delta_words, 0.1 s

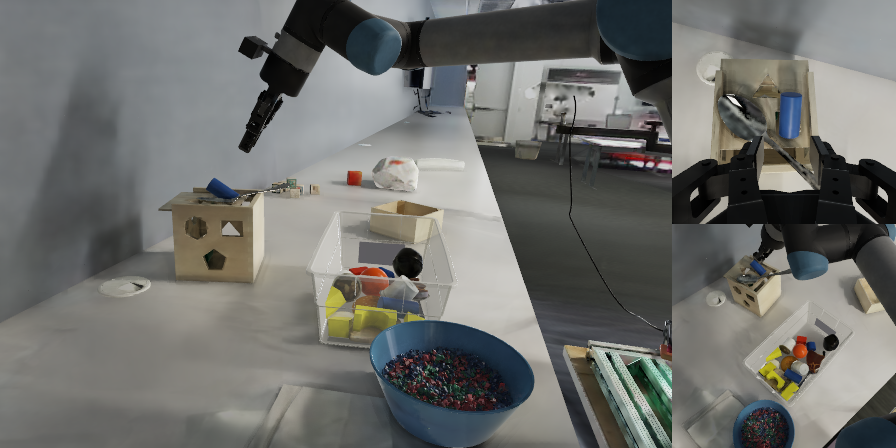R -151 102 843, -47 88 11, 2 -11 99, 37. Camera 350, 1 29 96, 100 -5 0

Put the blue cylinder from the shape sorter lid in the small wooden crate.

R left 19 down 13 away 11 tipaway 0 close 1
